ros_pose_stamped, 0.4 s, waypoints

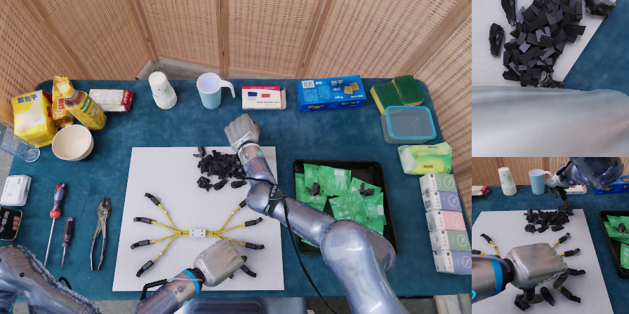R 570 -49 64, 0 1 -100, 86 52 0, 67, tips -27 79 131, -38 137 140, -48 81 99, -53 75 77, -67 75 62. L 217 -6 46, -22 -17 -96, 61 -80 0, 31, tips -1 88 123, 16 117 146, 21 86 90, 34 80 75, 51 84 68. Camera 222 -29 840, 37 1 -93, 1 -100 0
right_pose: {position: {x: 0.5699, y: -0.0492, z: 0.0639}, orientation: {x: -0.491, y: -0.871, z: -0.004, w: 0.002}}
right_gripper: {position: 0.0672}
right_thumb: {thumb_x: -0.0274, thumb_y: 0.0786, thumb_z: 0.1309}
right_index: {index_x: -0.0381, index_y: 0.1368, index_z: 0.1403}
right_middle: {middle_x: -0.0480, middle_y: 0.0808, middle_z: 0.0987}
right_ring: {ring_x: -0.0532, ring_y: 0.0753, ring_z: 0.0773}
right_little: {little_x: -0.0672, little_y: 0.0753, little_z: 0.0621}
left_pose: {position: {x: 0.2170, y: -0.0059, z: 0.0456}, orientation: {x: 0.938, y: 0.317, z: -0.133, w: 0.045}}
left_gripper: {position: 0.0314}
left_thumb: {thumb_x: -0.0008, thumb_y: 0.0883, thumb_z: 0.1226}
left_index: {index_x: 0.0158, index_y: 0.1169, index_z: 0.1459}
left_middle: {middle_x: 0.0210, middle_y: 0.0857, middle_z: 0.0900}
left_ring: {ring_x: 0.0340, ring_y: 0.0796, ring_z: 0.0752}
left_little: {little_x: 0.0509, little_y: 0.0836, little_z: 0.0684}

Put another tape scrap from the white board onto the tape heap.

right_pose: {position: {x: 0.5644, y: -0.0542, z: 0.0749}, orientation: {x: -0.492, y: -0.871, z: -0.002, w: 0.002}}
right_gripper: {position: 0.0741}
right_thumb: {thumb_x: -0.0273, thumb_y: 0.0789, thumb_z: 0.1306}
right_index: {index_x: -0.0381, index_y: 0.1363, index_z: 0.1403}
left_gripper: {position: 0.0289}
left_thumb: {thumb_x: -0.0008, thumb_y: 0.0882, thumb_z: 0.1226}
left_index: {index_x: 0.0158, index_y: 0.1170, index_z: 0.1460}
